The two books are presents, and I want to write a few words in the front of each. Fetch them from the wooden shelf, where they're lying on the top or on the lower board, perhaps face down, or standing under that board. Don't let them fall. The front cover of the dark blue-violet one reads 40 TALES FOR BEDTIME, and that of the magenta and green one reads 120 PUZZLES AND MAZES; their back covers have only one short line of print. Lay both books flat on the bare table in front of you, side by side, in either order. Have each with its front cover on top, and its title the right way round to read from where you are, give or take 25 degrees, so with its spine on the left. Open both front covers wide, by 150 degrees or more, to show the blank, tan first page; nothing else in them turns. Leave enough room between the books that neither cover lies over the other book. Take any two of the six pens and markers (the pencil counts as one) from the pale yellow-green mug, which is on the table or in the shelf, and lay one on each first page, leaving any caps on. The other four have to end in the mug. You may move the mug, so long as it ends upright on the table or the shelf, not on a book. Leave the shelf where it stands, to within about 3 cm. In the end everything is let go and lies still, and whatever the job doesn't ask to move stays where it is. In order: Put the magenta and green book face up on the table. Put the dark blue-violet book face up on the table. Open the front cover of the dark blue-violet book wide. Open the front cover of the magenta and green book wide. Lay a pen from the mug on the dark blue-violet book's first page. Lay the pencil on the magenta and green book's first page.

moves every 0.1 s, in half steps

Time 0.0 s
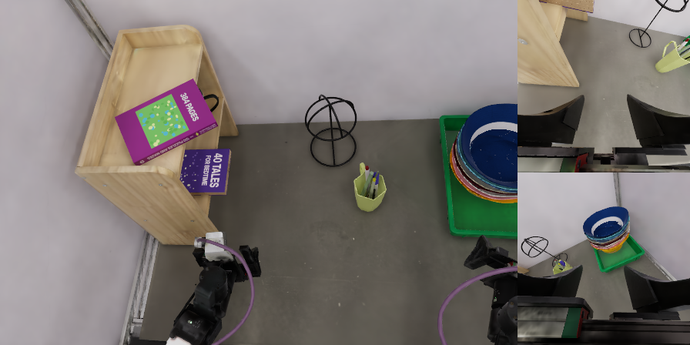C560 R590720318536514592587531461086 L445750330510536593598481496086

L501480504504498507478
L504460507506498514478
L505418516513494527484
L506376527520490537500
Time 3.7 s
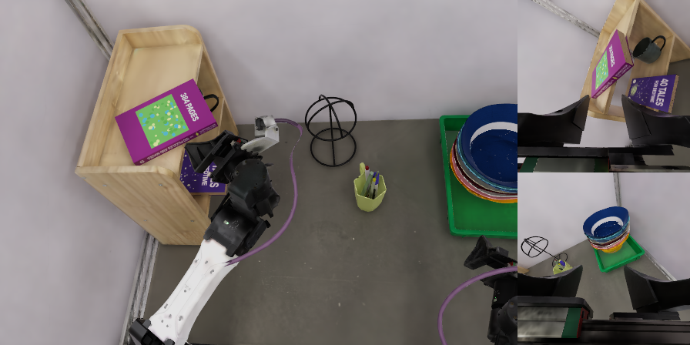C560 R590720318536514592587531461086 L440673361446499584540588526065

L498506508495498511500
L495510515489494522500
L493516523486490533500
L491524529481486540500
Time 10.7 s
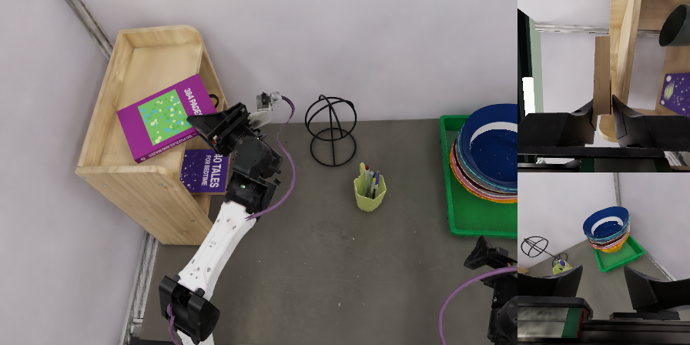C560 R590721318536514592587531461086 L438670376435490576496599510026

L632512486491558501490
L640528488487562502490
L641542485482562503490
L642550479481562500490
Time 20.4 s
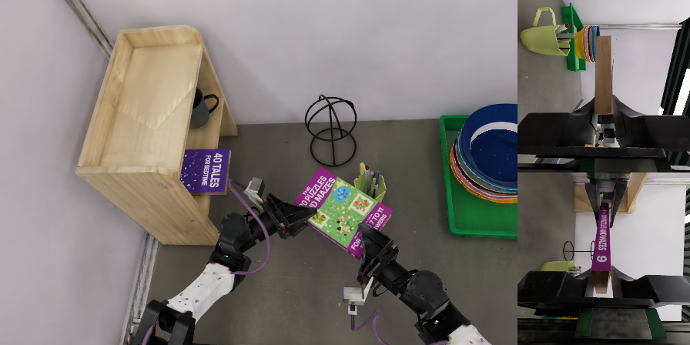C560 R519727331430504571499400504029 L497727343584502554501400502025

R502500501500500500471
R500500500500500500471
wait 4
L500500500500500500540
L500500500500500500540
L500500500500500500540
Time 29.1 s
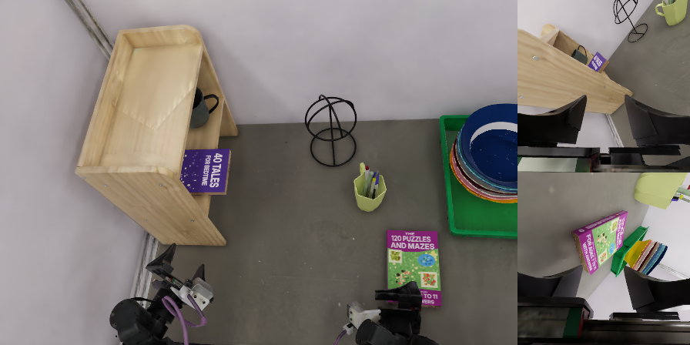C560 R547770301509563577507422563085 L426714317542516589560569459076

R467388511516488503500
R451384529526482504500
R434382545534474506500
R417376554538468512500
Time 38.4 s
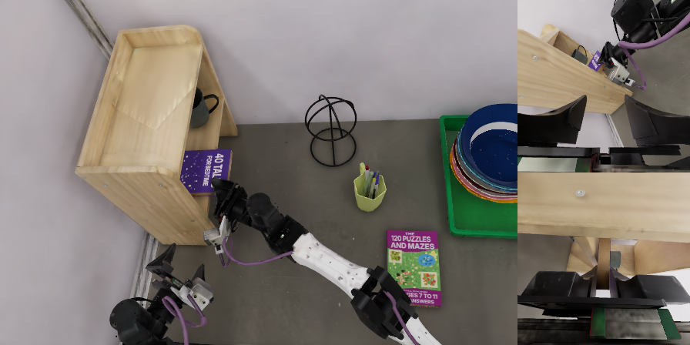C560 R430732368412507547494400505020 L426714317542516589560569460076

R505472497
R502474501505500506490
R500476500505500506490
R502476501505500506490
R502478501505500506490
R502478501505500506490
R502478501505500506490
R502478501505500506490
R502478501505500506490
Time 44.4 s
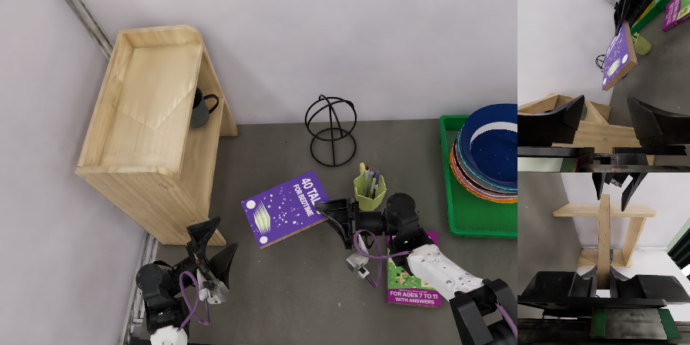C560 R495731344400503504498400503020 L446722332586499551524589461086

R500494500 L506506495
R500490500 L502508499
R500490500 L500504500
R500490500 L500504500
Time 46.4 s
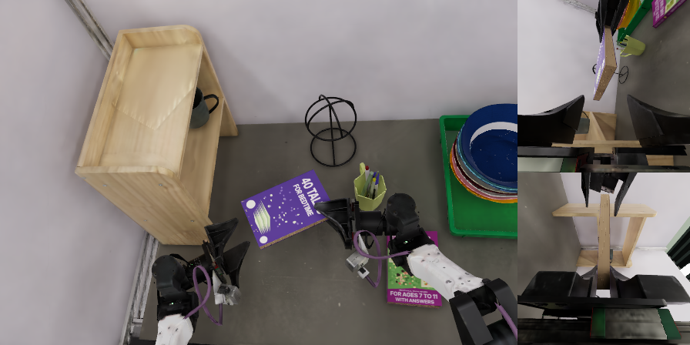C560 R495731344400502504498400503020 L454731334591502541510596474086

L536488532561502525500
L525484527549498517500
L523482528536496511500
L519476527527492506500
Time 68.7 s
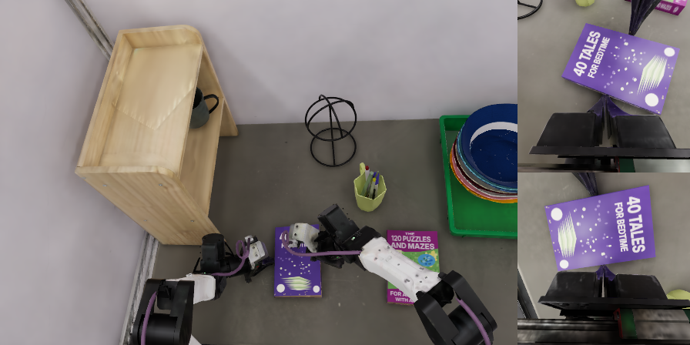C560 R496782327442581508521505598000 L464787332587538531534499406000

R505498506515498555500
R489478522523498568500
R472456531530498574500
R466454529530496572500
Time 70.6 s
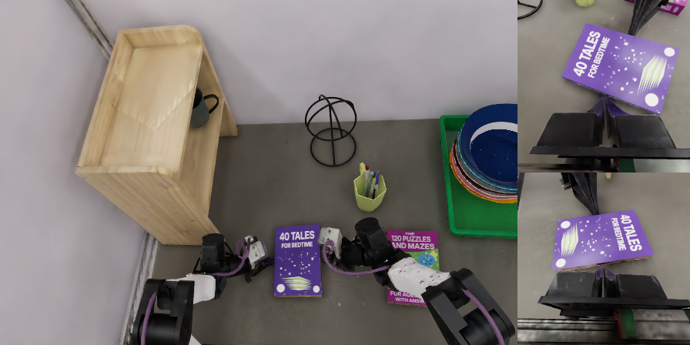C560 R496782328414548515519503598000 L464787332587538531534499406000

R501498504
R499498504
R499498502
R486494504503498505500
R471492506505498512500
R465474504505498512500
R466456502505498512500
R461436498503498509500
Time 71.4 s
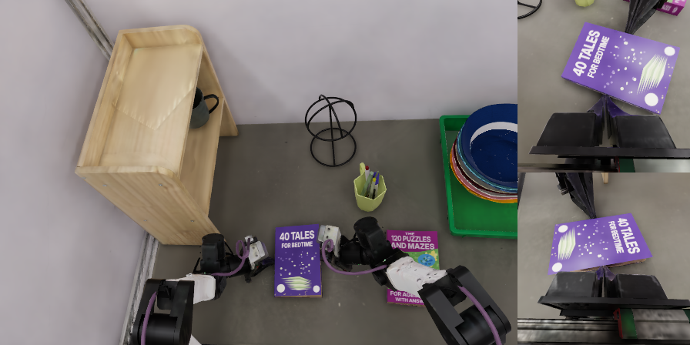C560 R493781330412545516520504598000 L464787332587538531534499406000

R457424497506498508500
R447412496505498506500 L486490483
R441404494505498504500 L474480469
R426402496505502504500 L455462449499496502500
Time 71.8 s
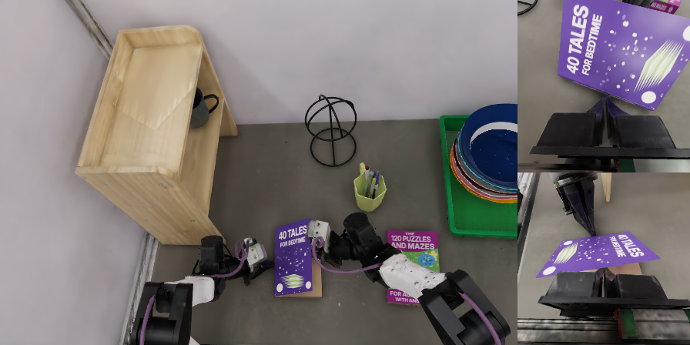C560 R485772330411542515518503598000 L463787328587539530534496406000

R418410496504506501500 L442444443501492502500
R406428494501510498500 L435410453507476504500
R395440495499514498500 L433388459506464506500
R387466499497518497500 L431376460501450509500
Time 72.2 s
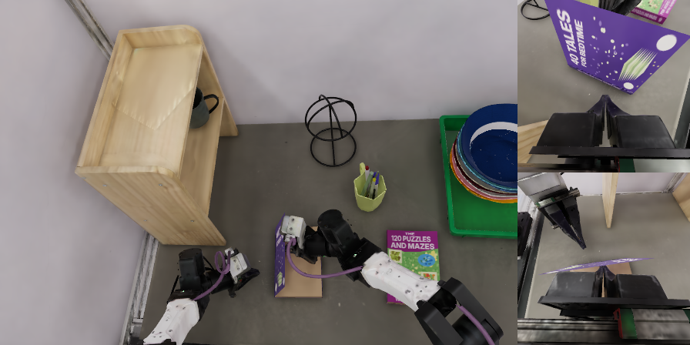C560 R469759330409538517519500598000 L454772321583538541544501410000

R385502500494520494500 L426378463493440510500
R393544501492522491500 L419386465481430509500
R399562502493522489500 L415384472477424508500
R413570505494520492500 L413376477476422509500
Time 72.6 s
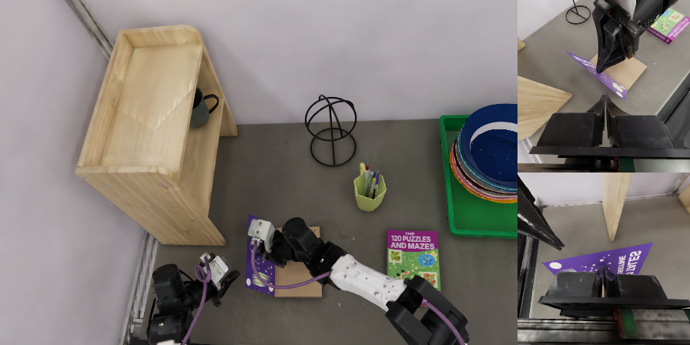C560 R451764330411541521524502597000 L444752316567540563567503426000

R422566508497520495500 L413376475474418509500
R443560508501518498500 L413374477474418509500
R455552509504516501500 L412372479476414509500
R464540510505514504500 L417390483481422509500
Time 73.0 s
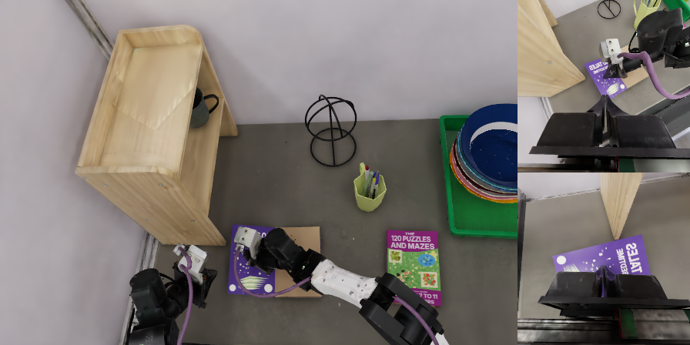C560 R443776330414545525529504596000 L434732312542549576588499452000

R464532510507514504500 L424410487483430509500
R476488509506510506500 L444450493488450507500
R491458503505508504500 L461472498494466506500
R522432496504506501500 L472482504502478507500
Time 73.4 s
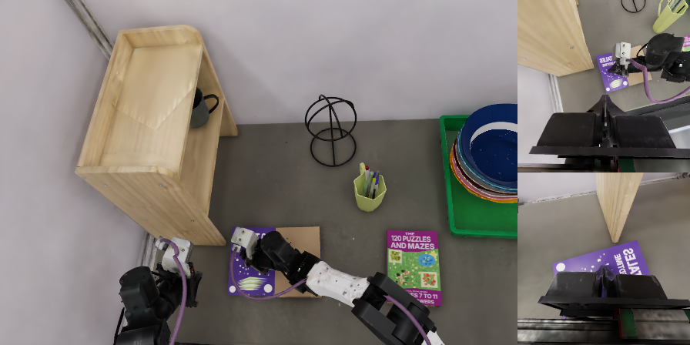C560 R440778331414543528532503595000 L428726309526558577596496471000

R546408493502506499500 L479476508508484507500
R592410486502510499500 L481470513513488506500
R628418485504512501500 L483466516515490507500
R655442487506516502500 L485466516515492507500
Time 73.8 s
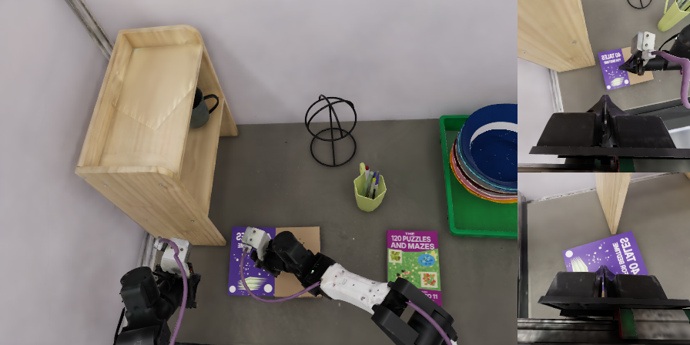C560 R453771328416546530535504593000 L427726309522560577597497475000

R659464492508516502500 L489468515515496507500
R652474490507512504500 L492476512511498504500
R645472484509510505500 L498486508508500502500
R641466483513508506500 L501494504
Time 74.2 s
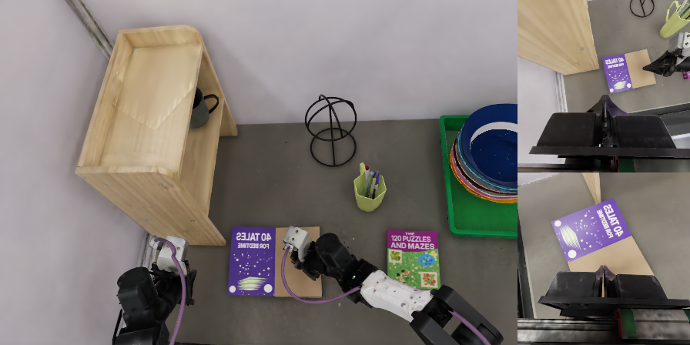C560 R478772326421549536544506590000 L425723310519556580597500477000

R641464483513506506500 L499496502
R642466481513506506500
R642474481513504504500
R644482475512504502500
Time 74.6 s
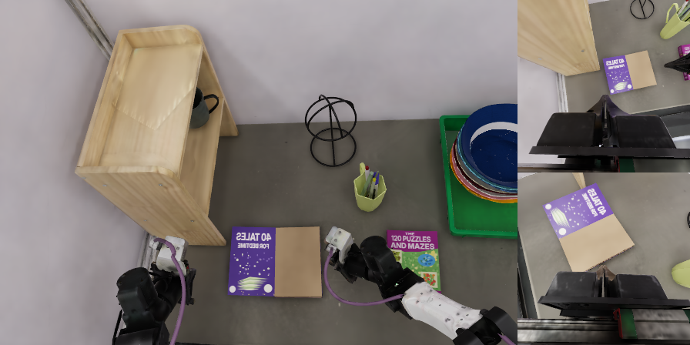C560 R502769325423548542551505586000 L425723311519555581597500477000

R642490473510502501500
R642494468508502500500
R643502462503500497500
R643510456501500496500 L502502499
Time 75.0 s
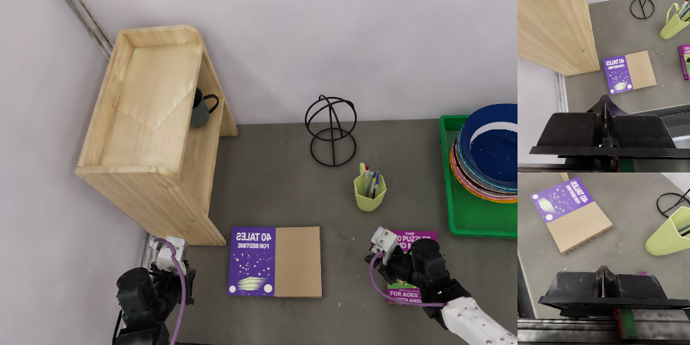C560 R526766325426544551558502582000 L425723311519555581597500477000

R641516451497498495500 L502502499
R638524446495496494500 L502502499
R633528441493494496500
R628530437492492498500
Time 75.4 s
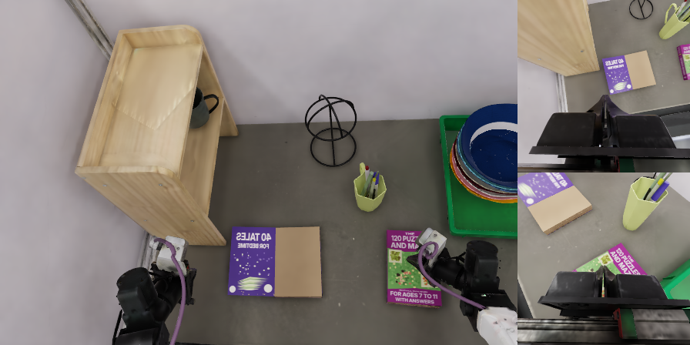C560 R552768323432546557565501576000 L426723311520555581597500476000

R624524438494490498500
R611514446498488501500
R600512453498488501500
R554534454496486505500
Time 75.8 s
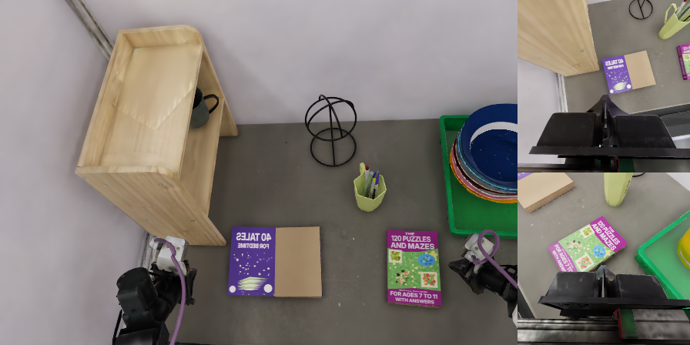C560 R576770320436549560569500573000 L426723311520555581597500476000

R515550457496484505500
R481538465500482508500
R473522473500486506500
R474508477500490508500
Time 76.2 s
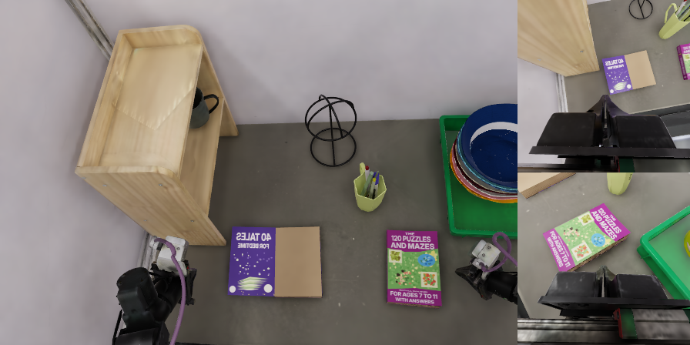C560 R579775318434550556565500576000 L426723311520555581597500476000

R475502478500494508500
R475502478497494510500
R476504476497496510500
R477504478495496509500
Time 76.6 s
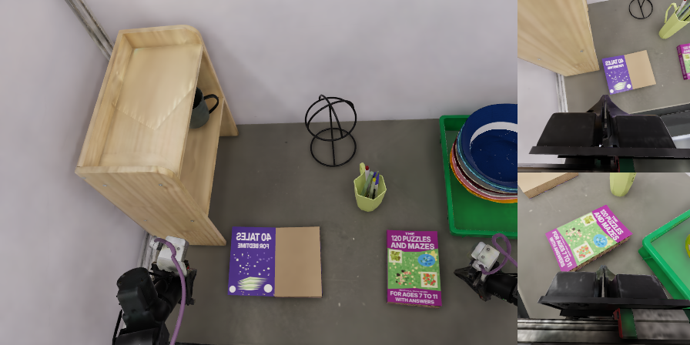C560 R577776316432548555563501577000 L426723310520555581597500476000

R482504482496498507500
R492498493
R496496499
R500496500
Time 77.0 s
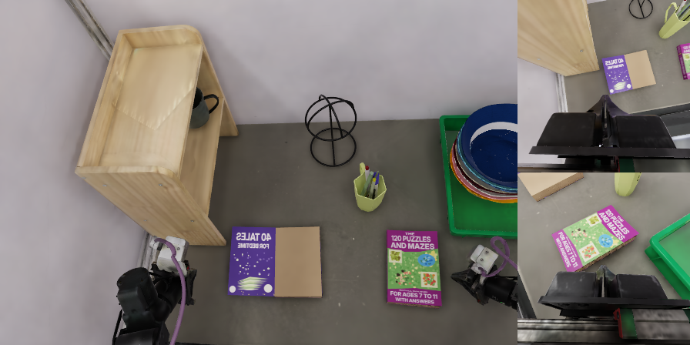C560 R576776315430547554563504578000 L426723310520555581597500476000

hold
hold
hold
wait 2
R495514503
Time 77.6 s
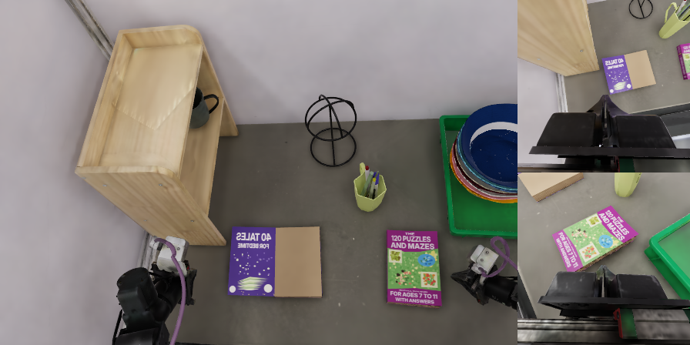C560 R576775315430547554563503578000 L426723310520555581597500476000

R491528503
R488540505
R488546511
R493536515
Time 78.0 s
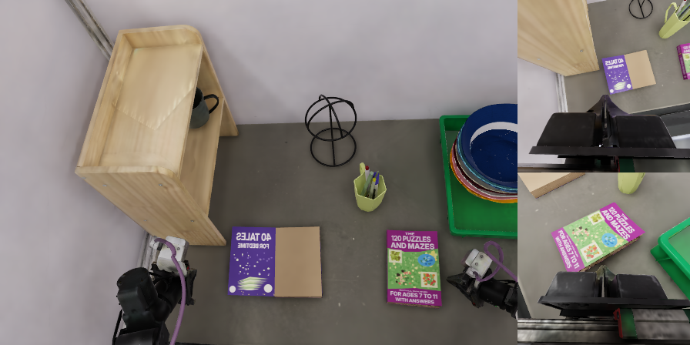C560 R573780314430547554563503578000 L426723310520555581597500476000

R500524515
R495512515
R486508512
R474506511
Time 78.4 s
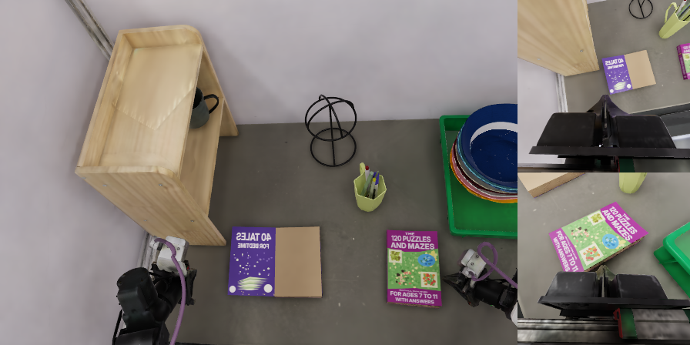C560 R571782314429546554562504578000 L426723310520555581597500476000

R472502510
R480482517503506497500
R484468518504508499500
R486454519506508502500
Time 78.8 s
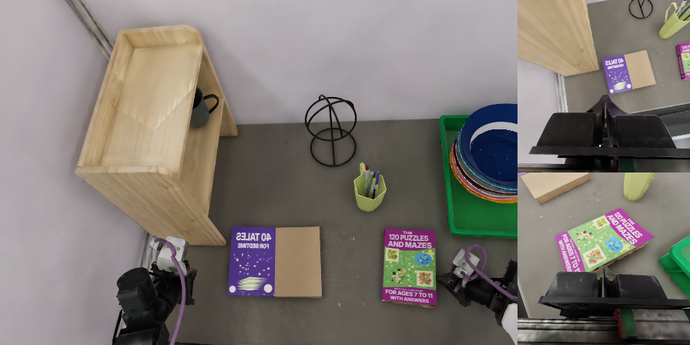C560 R566778315429544554562503578000 L426723310520555581597500476000

R483450516505506504500
R473446515503506503500
R463444512501504504500
R448442513
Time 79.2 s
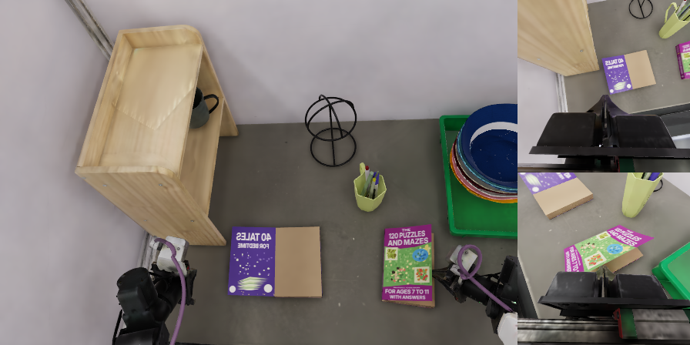C560 R561769316427540556561501579000 L426723310520555581597500476000

R440444517498508501500
R433454521496512499500
R431462527496516499500
R445474529496518499500
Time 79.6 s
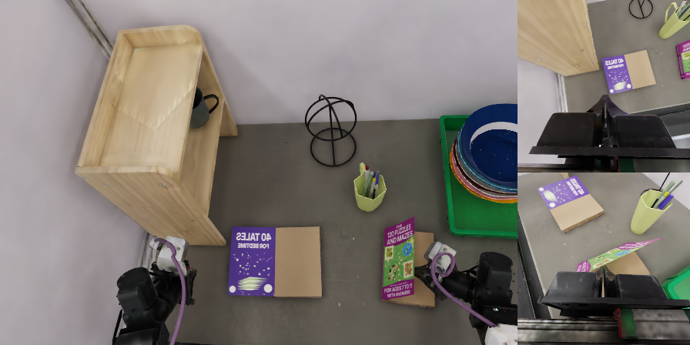C560 R547761315425540552558502582000 L426723310520555581597500476000

R445486535496522499500
R442490539499524498500
R440490540501522496500
R437500543503522497500
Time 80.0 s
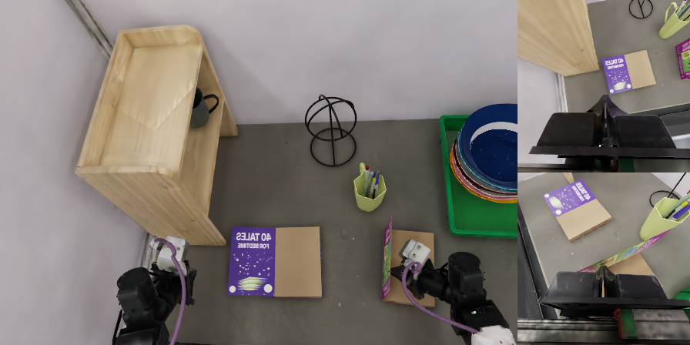C560 R535760315425543551558504582000 L426723310520555581597500476000

R439510550504526499500
R444514552506526500500
R444522552508526500500
R448528553512526502500
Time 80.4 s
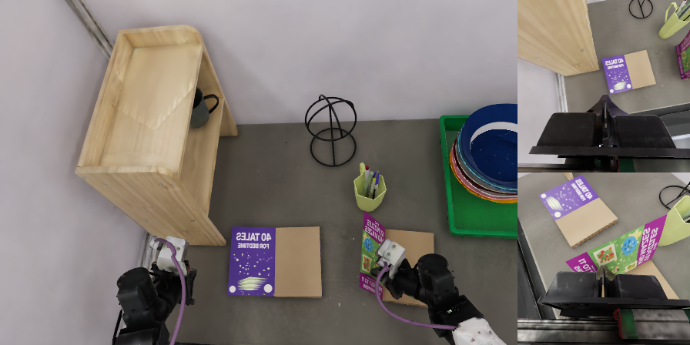C560 R524766316427546551560505580000 L426723310520555581597500476000

R458524550512524502500
R464528548514522502500
R471526548515522505500
R473530546517520505500
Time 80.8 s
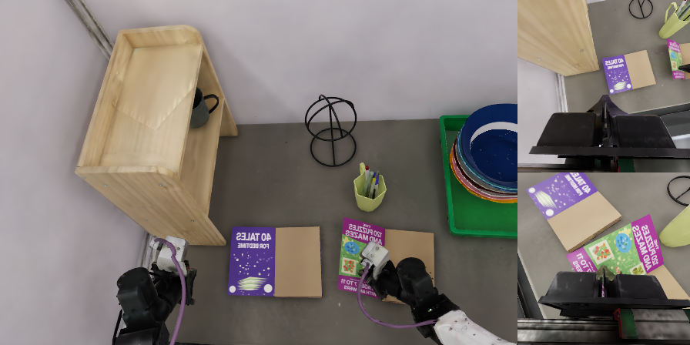C560 R518774318430548553562505578000 L426723310520555581597500476000

R475536540515518505500
R479530540517516507500
R479524542519516508500
R491492537517516507500
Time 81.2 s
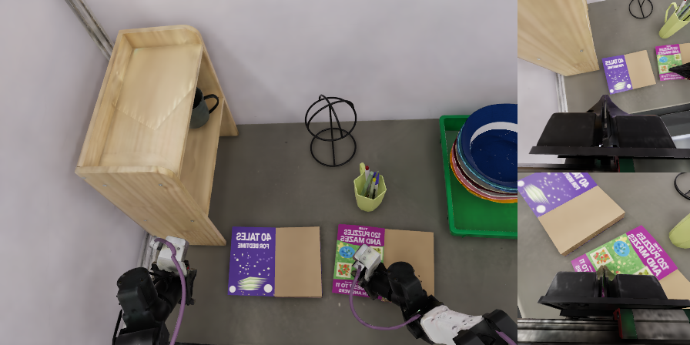C560 R514781320430545555563504578000 L426723310520555581597500476000

R504470526511516504500
R520430523508516502500
R528404525508516502500
R542394546509526505500
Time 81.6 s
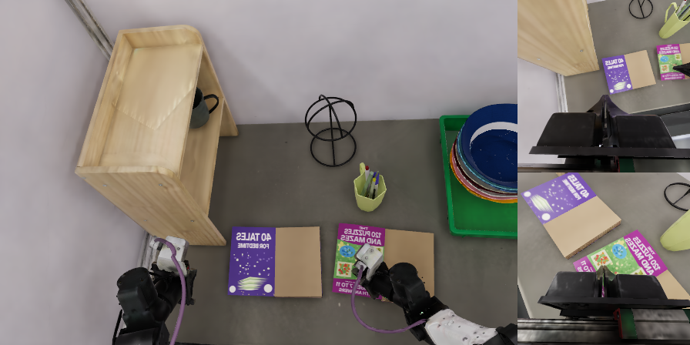C560 R515773320430542558565502576000 L426723310520555581597500476000

R550390574510536507500
R558396597514546510500
R563400607513552512500
R568396613517554514500
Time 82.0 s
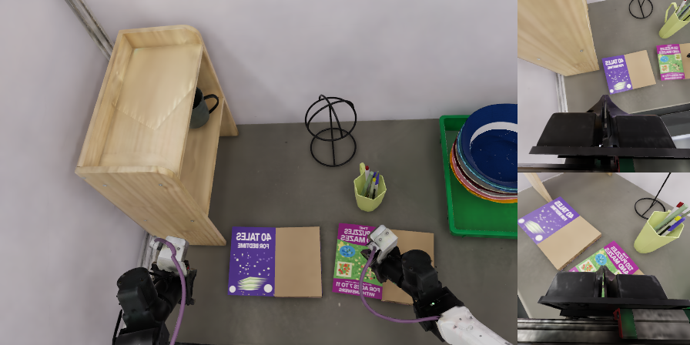C560 R522761330439538569575502566000 L426723310520555581597500476000

R571386618521556513500
R571378618525556514500
R570376613528556513500
R564392599526550512500
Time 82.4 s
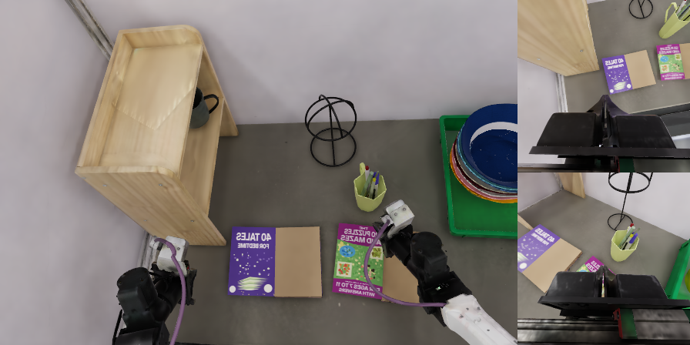C560 R530747344453529583587501549000 L426723310520555581597500476000

R557410587522546509500
R543440563515536507500
R530460547511528505500
R523472534509520505500
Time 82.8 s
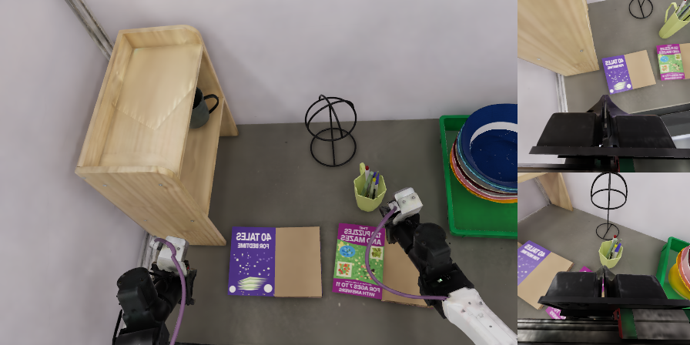C560 R534741350461525589592500540000 L426723310520555581597500476000

R520472531509518505500
R516472530509516505500
R516472530509516505500
R515472527509514505500
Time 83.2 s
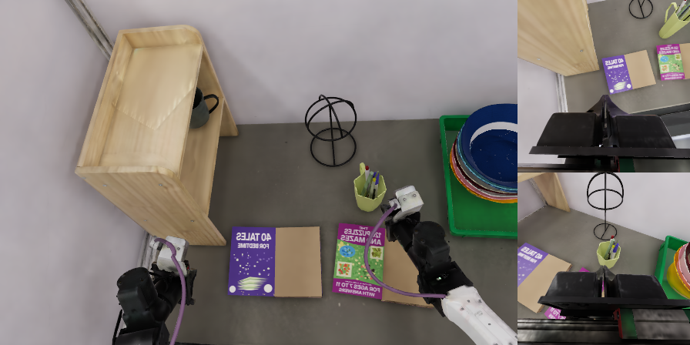C560 R535741352464525590593500537000 L426723310520555581597500476000

R513474521509510505500
R509478513508506502500
R502484507506502502500
R497492503
